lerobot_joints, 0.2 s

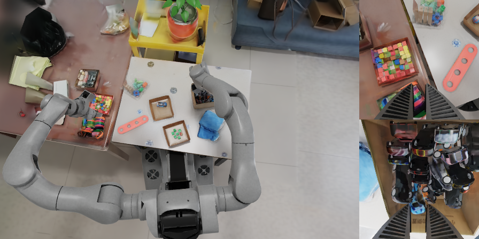R joints 24 -4 -155 -66 52 -32 59, 580 -276 62, -1 -40 -91, 100 8 -5, 30. L joints -61 74 156 -101 -74 58 -27, 488 416 151, 21 -14 -97, -54 -84 0, 22. Camera 31 -15 1329, 31 -1 -95, -8 -100 -1
{"right_j1.pos": 24.0, "right_j2.pos": -3.6, "right_j3.pos": -155.1, "right_j4.pos": -65.7, "right_j5.pos": 51.5, "right_j6.pos": -32.0, "right_j7.pos": 58.8, "right_grip.pos": 25, "left_j1.pos": -61.0, "left_j2.pos": 73.6, "left_j3.pos": 156.1, "left_j4.pos": -101.3, "left_j5.pos": -74.1, "left_j6.pos": 57.7, "left_j7.pos": -27.2, "left_grip.pos": 19}

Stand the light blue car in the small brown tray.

{"right_j1.pos": 25.8, "right_j2.pos": -3.9, "right_j3.pos": -155.3, "right_j4.pos": -66.6, "right_j5.pos": 51.4, "right_j6.pos": -31.9, "right_j7.pos": 59.6, "right_grip.pos": 21, "left_j1.pos": -61.0, "left_j2.pos": 73.6, "left_j3.pos": 156.1, "left_j4.pos": -101.3, "left_j5.pos": -74.1, "left_j6.pos": 57.7, "left_j7.pos": -27.2, "left_grip.pos": 19}
